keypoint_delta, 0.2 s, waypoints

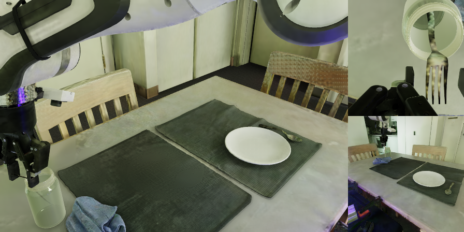R -303 413 461, -5 99 -14, 91 -1 -41, 50. Camera 565, 0 50 86, 100 0 0

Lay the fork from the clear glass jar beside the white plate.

R500502501494499500503500498
